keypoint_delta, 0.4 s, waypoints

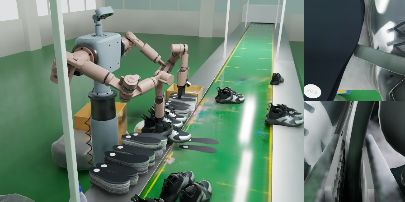R 54 788 1761, 5 98 17, -11 18 -98, 9. L 204 710 2069, -5 100 2, -35 0 -94, 81. Camera 890, 0 34 94, 100 0 0

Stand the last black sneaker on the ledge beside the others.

R413504530503501491507498508 L500500500497501496501501504
